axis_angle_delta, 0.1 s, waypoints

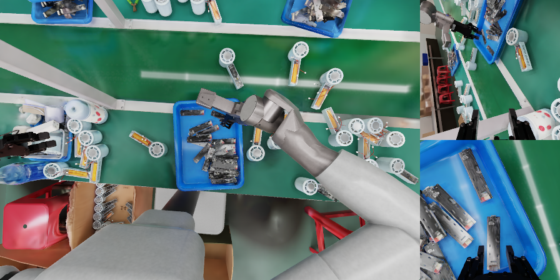R 401 -168 52, 11 29 -95, 95 -33 1, 32. L 272 315 245, 32 -81 -50, -40 36 -84, 45. Camera 287 -134 726, 3 2 -100, 7 -100 -2

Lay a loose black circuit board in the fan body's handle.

right position: -0.2 0.0 -1.0; rotation: 0.81 -0.15 0.57 1.0; gripper: 3.3
left position: 0.0 0.0 -0.1; rotation: -0.17 -0.91 0.39 0.1; gripper: 4.6
